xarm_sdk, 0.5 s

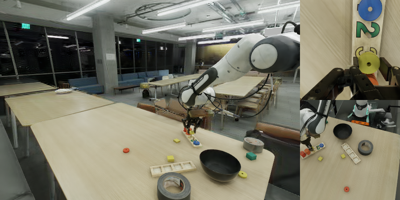R 616 -248 52, 2 -1 -100, 61 79 0, 36. Camera 189 554 508, 69 -68 -26, -71 -71 -1
arm.set_servo_cartesian([616.1, -248.1, 52.2, -179.9, 1.2, 142.4])
arm.set_gripper_position(363)

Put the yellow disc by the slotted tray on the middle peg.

arm.set_servo_cartesian([616.7, -248.3, 25.5, -180.2, 1.2, 141.9])
arm.set_gripper_position(202)
